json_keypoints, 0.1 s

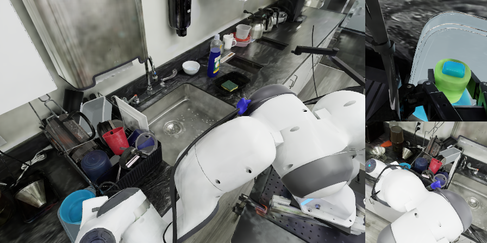R 584 509 44, 51 -15 -85, 0 98 -17, 41. Camera 219 557 784, 37 -59 -72, -84 -54 0
{"arm": {"points": [522.8, 527.1, 146.0, 583.8, 479.0, 49.7, 584.0, 538.8, 39.1]}}

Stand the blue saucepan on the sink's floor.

{"arm": {"points": [515.1, 539.3, 192.7, 574.8, 510.0, 92.3, 574.9, 529.8, 88.6]}}
